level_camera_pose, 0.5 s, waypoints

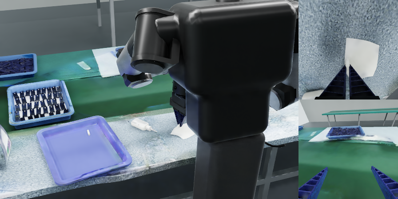R 253 750 1567, -43 27 86, 90 3 44, 103. L 129 870 1287, 0 100 0, 62 0 -79, 9. Camera 888, 0 50 86, 100 0 0
R563687642457527586590503544103 L532717572500600500562500421009

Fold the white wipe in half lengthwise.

L533714571501600500562499421000
